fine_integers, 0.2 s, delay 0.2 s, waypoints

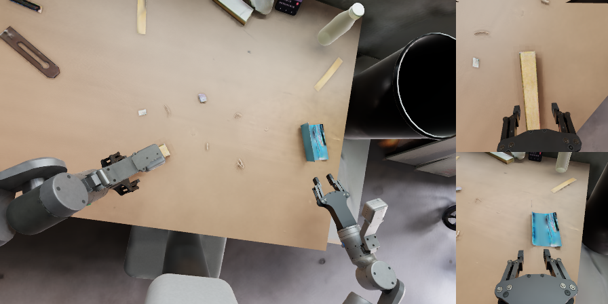R 325 -330 80, 80 33 -50, 39 -92 0, 36. L 256 193 80, 17 -20 -97, -78 -62 0, 57. Camera 308 80 699, 7 -19 -98, 19 -96 20
32512,-32990,7971,-25151,-5099,-14470,3616,25594,19308,7952,27134,-13044,3609,5674

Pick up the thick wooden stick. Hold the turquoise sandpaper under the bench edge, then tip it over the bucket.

34166,-32089,6822,-25137,-5152,-14474,3569,25467,20071,6711,27114,-13068,3649,5642
